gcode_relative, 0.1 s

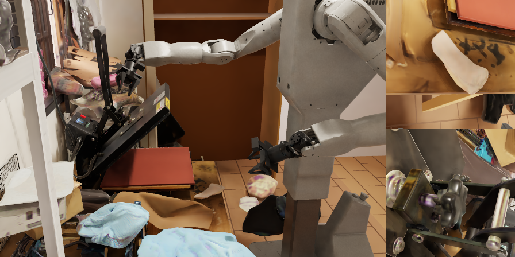R 786 -150 398, 17 76 -63, 79 27 54, 47. L 317 253 216, 67 -48 -57, -15 -83 53, 55. Base. Camera 643 1495 819, -9 -94 -34, -100 9 0

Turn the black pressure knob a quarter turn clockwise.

T1 G91 G1 X0.7 Y3.0 Z-4.0 A0.2 B-0.2 C-0.2 S47.2
T2 G91 G1 X0.0 Y0.0 Z0.0 A0.0 B0.0 C0.0 S54.6
